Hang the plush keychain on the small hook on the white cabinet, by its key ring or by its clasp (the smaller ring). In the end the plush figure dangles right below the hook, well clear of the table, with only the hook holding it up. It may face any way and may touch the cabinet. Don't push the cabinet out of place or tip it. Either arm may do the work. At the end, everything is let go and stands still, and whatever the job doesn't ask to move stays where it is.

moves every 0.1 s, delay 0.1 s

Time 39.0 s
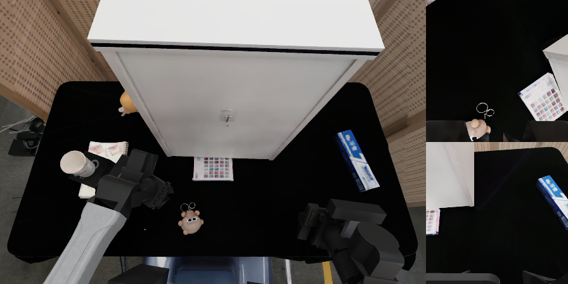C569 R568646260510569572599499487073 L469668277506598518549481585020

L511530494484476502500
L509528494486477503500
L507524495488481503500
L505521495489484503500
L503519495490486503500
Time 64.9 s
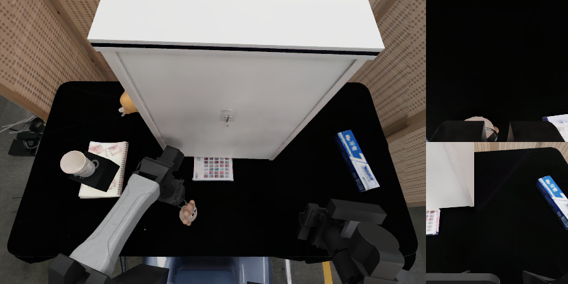C569 R568646260510568572599499487073 L475682276498600494528506596002

L500491500
hold
L499504500
L499504500
L499504500
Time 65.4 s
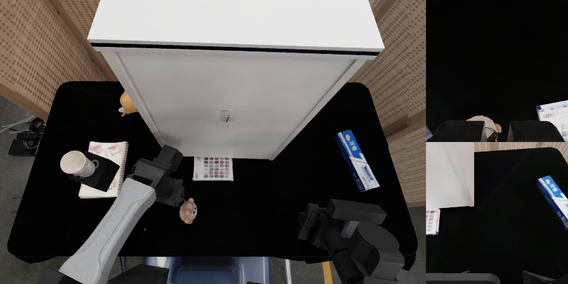C569 R568646260510568572599499487073 L475679275498600496528504596002

L500504500
L500504500
L500504500
L500504500
L500504500
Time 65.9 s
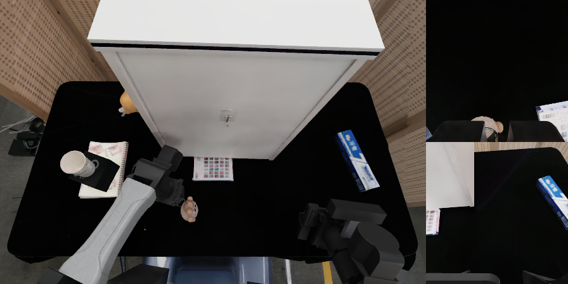C569 R568646260510568572599499487073 L475679275498600496527504596002

L500504500
L500504500
L500504500
L500503500
L500503499
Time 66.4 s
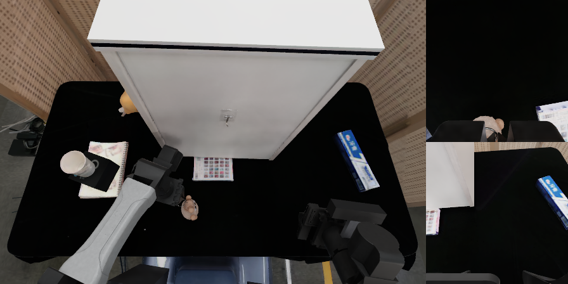C569 R568646260510568572599499487073 L475679276498600496527504596002

L499502499
hold
hold
hold
hold
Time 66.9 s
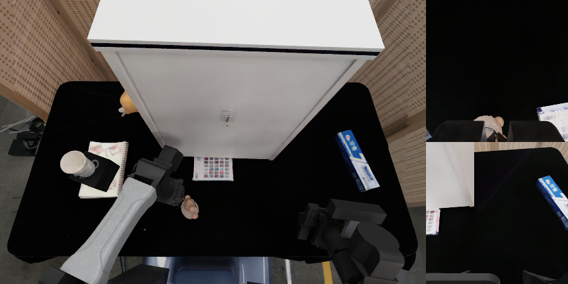C569 R568646260510568572599499487073 L475680276498600496527505596002

hold
hold
hold
hold
hold
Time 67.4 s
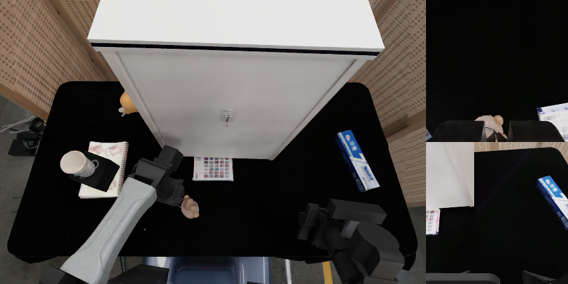C569 R568646260510568572599499487073 L475680275498600496527505596002

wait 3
L501496500
L500493500
L501483500501501499498
L501474500
L502464502506505498498
L503458503510509496498
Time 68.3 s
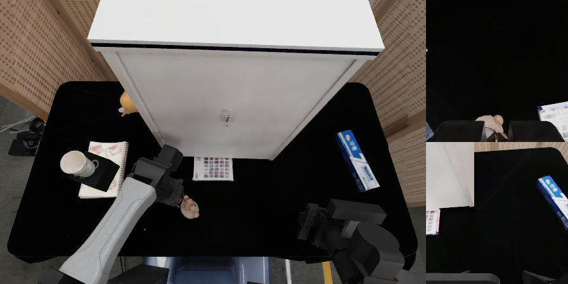C569 R568646260510568572599499487073 L475676276498600496528505596002

L504456501514514496498
L506451500518517495498
L509447502522519495498
L512447505524520496498
L514450506525520497498
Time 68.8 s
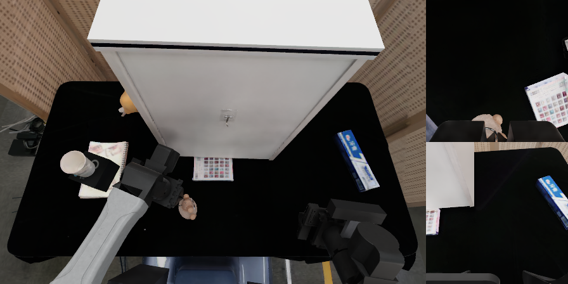C569 R568646260510568572599499487073 L477664275503599512544488589002

L515452507525520499498
L516451509525519500498
L517449510526519500498
L518447511527518501498
L518446510527517502498
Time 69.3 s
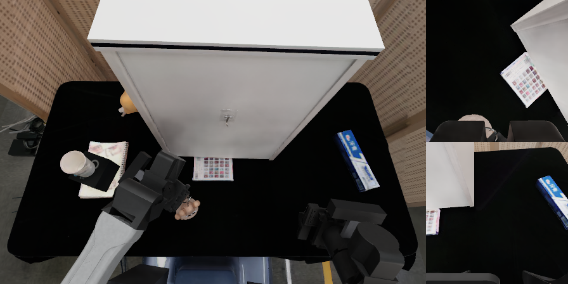C569 R568646260510568572599499487073 L483653276508594533563470571002

L518445510527517504498
L518446510527516504498
L517447511527515506498
L516447510527514506498
L517446510527513507498
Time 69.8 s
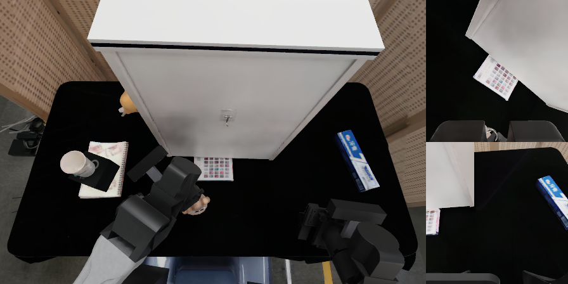C569 R568646260510568572599499487073 L492640278511583554579460546002

L517447511527513508498
L516448511527512509498
L516451512527511511498
L515455513526510512498
L515457514525509513498
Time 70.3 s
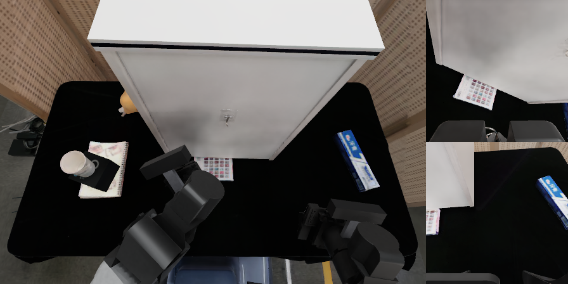C569 R568646260510568572599499487073 L500627280513567573590460520002

L515461516525508515498
L515464517524508516498
L515467517523507517498
L514467517523506517498
L512467517524505517498
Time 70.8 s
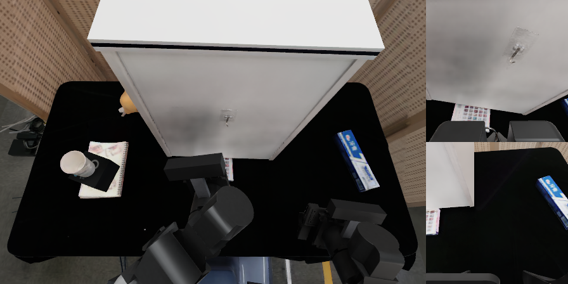C569 R568646260510568572599499487073 L507618284512550586597477500002

L511467517524504517498
L509470519522503516498
L507477521519502515498
L505486517513500512498
L503490516508500508498
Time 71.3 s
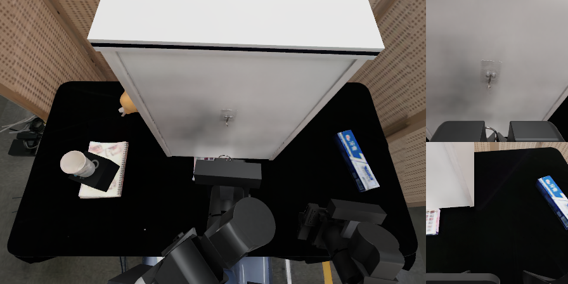C569 R568646260510568572599499487073 L511611290510531595599496491002

L502491514506500505498
L502489513505500502498
L502485512505500500498
L500483512505500499498
L499483512505500498498
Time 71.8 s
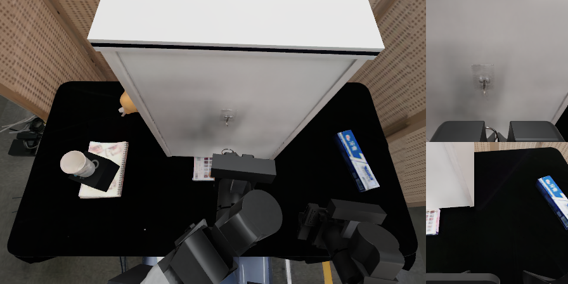C569 R568646260510568572599499487073 L512612293509529595599503490002

L500484512504500498498
L501485510503500498498
L502487507503501498498
L502489503502501498498
L501490501
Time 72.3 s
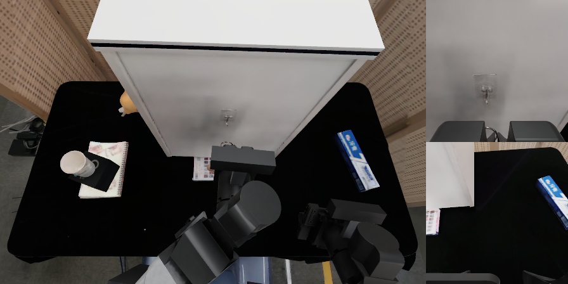C569 R568646260510568572599499487073 L512611296508527596600503491002

L501490501
L501490501
L501490501
L501492501
L501496501
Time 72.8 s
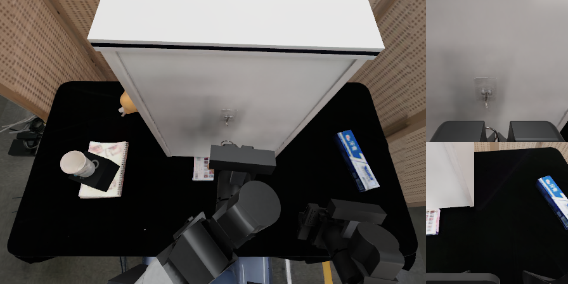C569 R568646260510568572599499487073 L512608296509526596600502490002

hold
hold
hold
hold
hold
hold
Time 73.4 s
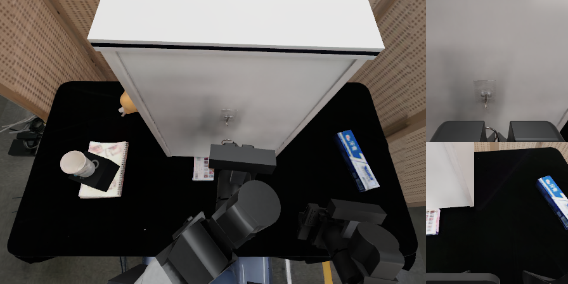C569 R568646260510568572599499487073 L512608296509526596599502490002

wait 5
L500499506
L500499512
L501499520
L501501524
L501503516
L501506512498502503498
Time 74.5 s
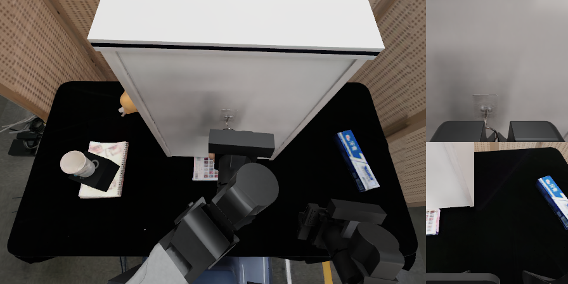C569 R568646260510568572599499487073 L513607305508524597600499492002

L501506509498502503498
L501505509498502502498
L499508508498501503498
L498511505497501503498
L499512502497501503498
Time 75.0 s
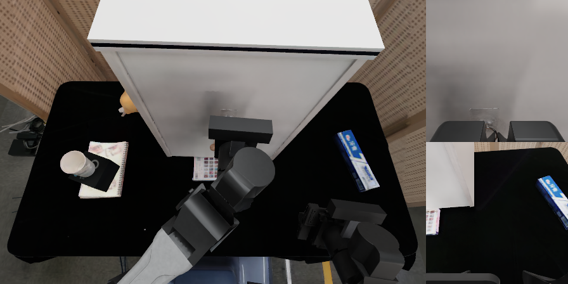C569 R568646260510568572599499487073 L513607308509524597600500491002

L499513501498501502498
L498515500
L498515499
L496509497
L494499496
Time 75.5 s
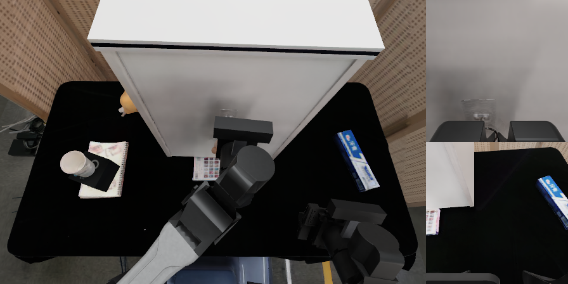C569 R568646260510568572599499487073 L514614310509527596599503490002

L494494496
L494494495
L494494495
L494495495
L494495495
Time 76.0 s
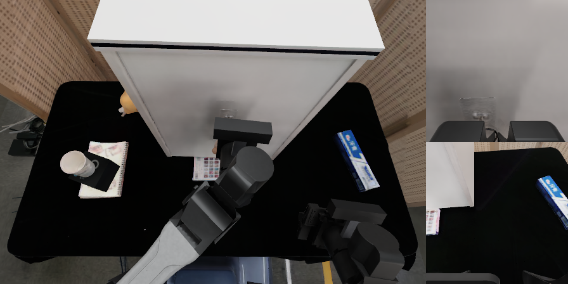C569 R568646260510568572599499487073 L514614310509526596599502490002

L494495495
L494494495
L496494496
L498494496
L499497497
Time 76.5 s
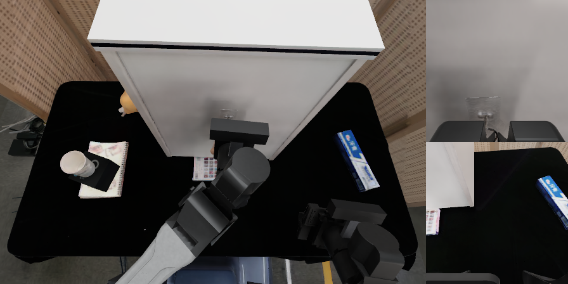C569 R568646260510568572599499487073 L512613309509526596599501490002

L500500498
L501503499
L501504499
L501503499
L500502500
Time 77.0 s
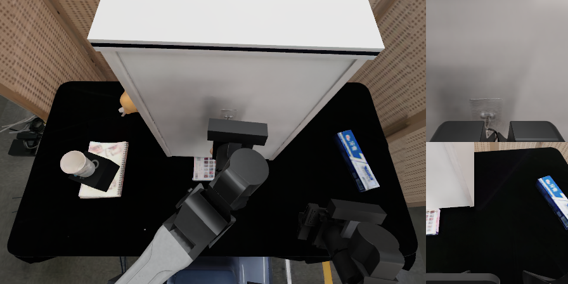C569 R568646260510568572599499487073 L512612309509526596599501490002

hold
hold
L500501500500500500514
L500501500500500500507
L500501500500500501506
L498501500
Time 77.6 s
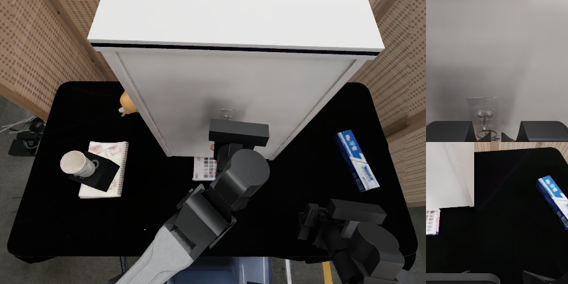C569 R568646260510568572599499487073 L513612308511526596599501489004

L498501501500499501505
L498501501
L498501500
hold
L499501498
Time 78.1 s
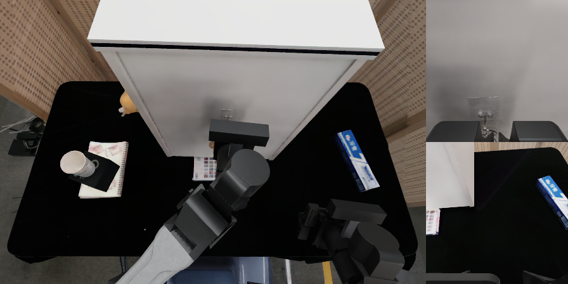C569 R568646260510568572599499487073 L512613308510526596599502489006

L499500496
L499498489
L499495482
L499488470
L502483460
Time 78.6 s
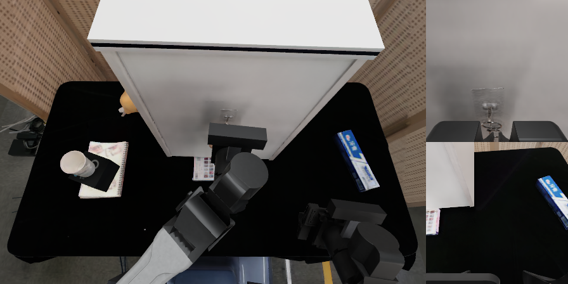C569 R568646260510568572599499487073 L510614305508527596599504490006

L503484464
L501486468500499497500
L499492475500498498500
L498498477
L498500480
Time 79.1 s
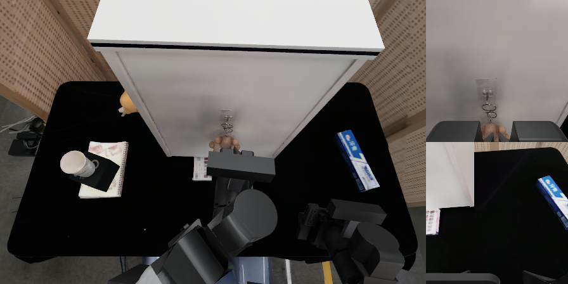C569 R568646260510568572599499487073 L511607293509524597599503490006

L500499482
L501498485
L500499488
L501499488
L501499488
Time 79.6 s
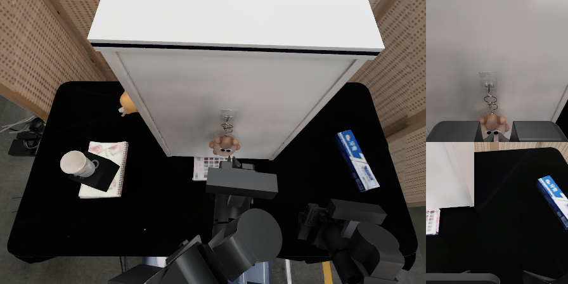C569 R568646260510568572599499487073 L510606287508525597599504490006

L502499488
L502499489
L501500492
L501501495
L501501496
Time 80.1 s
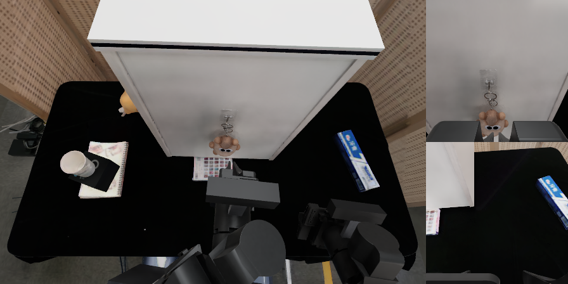C569 R568646260510568572599499487073 L510606285508525597599504490006

L502501497
L503501497
L503501497
L503501497
L502500498
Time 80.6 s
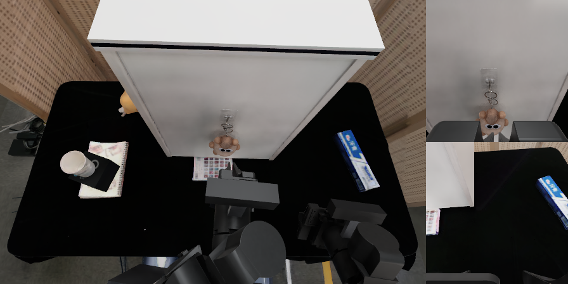C569 R568646260510568572599499487073 L511606284508525596599503490006

hold
hold
hold
hold
hold
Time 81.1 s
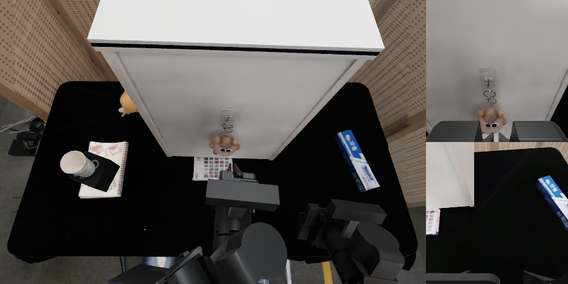C569 R568646260510568572599499487073 L511606284509525596600503490006

hold
hold
hold
hold
hold
